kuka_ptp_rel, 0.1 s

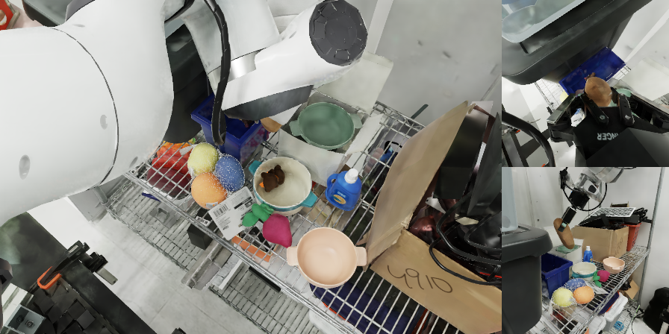R joints -20 39 20 -88 27 138 100, 777 28 265, 30 48 -83, 82 -57 -3, 50. Camera 354 -291 856, 38 33 -86, 66 -75 0

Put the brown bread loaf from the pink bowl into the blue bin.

PTP_REL {A1 -1.52, A2 3.12, A3 4.17, A4 0.71, A5 6.34, A6 5.25, A7 -2.46}
GRIP(10.3)
